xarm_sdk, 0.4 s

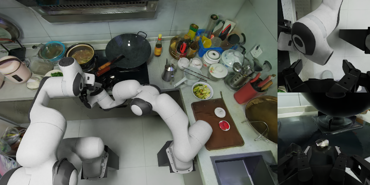R 588 218 65, 85 -35 -40, -37 -93 1, 49. L 330 297 311, 1 1 -100, -100 1 -1, 85. Camera -145 -7 1173, 48 -3 -88, -7 -100 -1
right.set_servo_cartesian([588.4, 217.9, 64.8, 178.5, -66.4, -20.6])
right.set_gripper_position(488)
left.set_servo_cartesian([330.3, 296.6, 311.3, -179.6, 0.8, -90.9])
left.set_gripper_position(850)

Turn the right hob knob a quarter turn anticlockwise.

right.set_servo_cartesian([644.3, 198.8, 36.2, 178.9, -66.2, -20.8])
